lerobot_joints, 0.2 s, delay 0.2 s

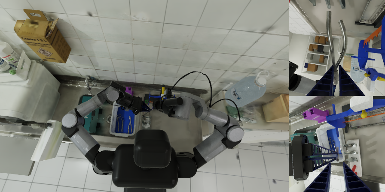R joints -110 -78 56 -118 -118 77 0, 318 -57 442, 28 40 -87, -19 -87 -46, 26. L joints -85 70 -62 -103 144 58 -38, 322 -20 385, -20 -79 -58, 98 -14 -15, 12. Camera 53 12 1326, 37 0 -93, 2 -100 1
{"right_j1.pos": -110.4, "right_j2.pos": -77.9, "right_j3.pos": 55.9, "right_j4.pos": -118.1, "right_j5.pos": -117.6, "right_j6.pos": 76.6, "right_j7.pos": 0.5, "right_grip.pos": 25, "left_j1.pos": -85.5, "left_j2.pos": 70.3, "left_j3.pos": -62.4, "left_j4.pos": -102.8, "left_j5.pos": 144.4, "left_j6.pos": 58.2, "left_j7.pos": -37.9, "left_grip.pos": 12}

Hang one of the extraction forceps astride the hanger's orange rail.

{"right_j1.pos": -109.0, "right_j2.pos": -76.5, "right_j3.pos": 57.5, "right_j4.pos": -119.5, "right_j5.pos": -115.2, "right_j6.pos": 74.4, "right_j7.pos": 1.5, "right_grip.pos": 25, "left_j1.pos": -85.5, "left_j2.pos": 70.3, "left_j3.pos": -62.4, "left_j4.pos": -102.8, "left_j5.pos": 144.4, "left_j6.pos": 58.2, "left_j7.pos": -37.9, "left_grip.pos": 0}
